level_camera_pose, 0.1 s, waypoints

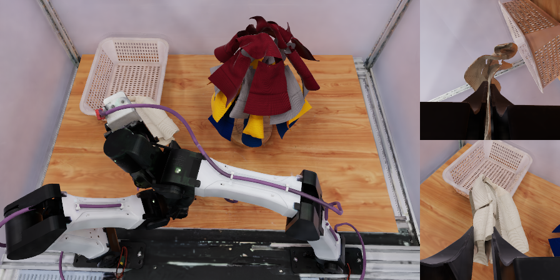R -200 625 402, -42 19 89, 88 -15 45, 19. L -116 775 424, 8 19 98, -45 88 -14, 3. Camera 962, -2 87 50, 100 2 0
R450656351458519589588485545019 L471694356508519598455588486003

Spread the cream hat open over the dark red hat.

R450656351458519589588485544001 L472694357509519598455588487001
